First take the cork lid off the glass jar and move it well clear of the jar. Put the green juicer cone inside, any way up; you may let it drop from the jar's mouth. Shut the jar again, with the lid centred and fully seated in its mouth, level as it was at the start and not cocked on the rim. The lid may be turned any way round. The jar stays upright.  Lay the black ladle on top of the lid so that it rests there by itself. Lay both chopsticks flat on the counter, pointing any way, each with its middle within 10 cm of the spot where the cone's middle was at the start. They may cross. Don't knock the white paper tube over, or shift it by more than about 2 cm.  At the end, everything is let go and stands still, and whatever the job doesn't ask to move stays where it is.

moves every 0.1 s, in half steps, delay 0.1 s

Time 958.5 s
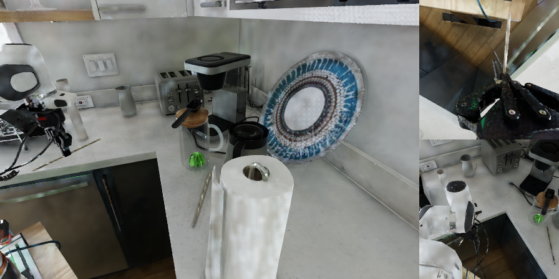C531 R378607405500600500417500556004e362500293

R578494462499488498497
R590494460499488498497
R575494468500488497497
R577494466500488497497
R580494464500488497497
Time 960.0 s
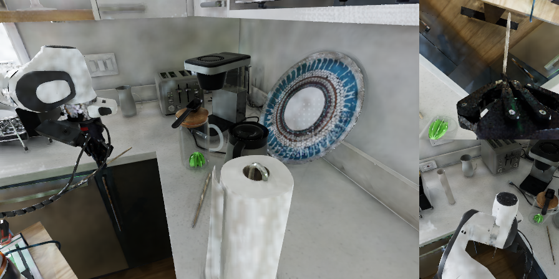C531 R416607385500600501411500546004e361503286

R586490474499490496497
R591492475499490496497
R604492472497488497497
R591494478497490497497
R597496478497490497497
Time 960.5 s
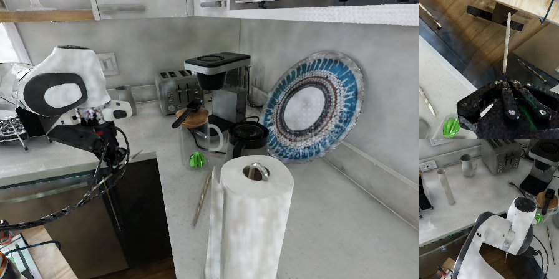C531 R429606378500600502409499542004e361503286

R601498477496490495497
R614498474496488495497
R598498480496490495497
R604498480498490494497
R609500481498490494497
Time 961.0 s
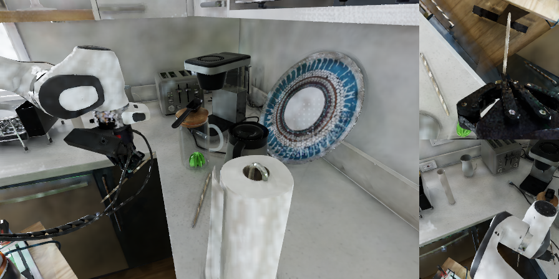C531 R441606373499600501408499539004e364501289

R618500476498490494497
R604500480498490494497
R608502482496490495497
R614504482496490495497
R622504480498488494497
